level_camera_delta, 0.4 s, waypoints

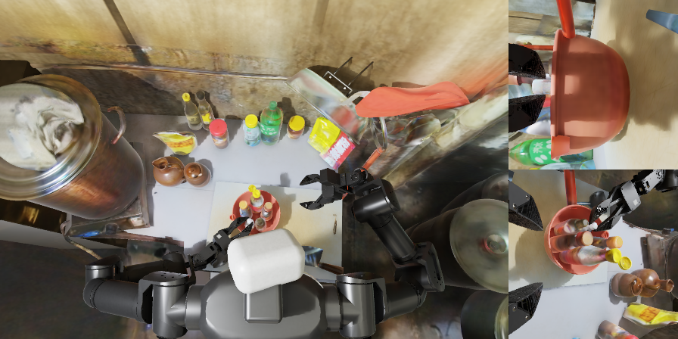R 160 1117 301, -69 73 3, 5 0 100, 70. L -40 1243 221, 71 28 64, -67 0 74, 20. Camera 1380, -1 94 34, 100 1 0

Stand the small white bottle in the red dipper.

R500500500499499500501 L500510501500500500480
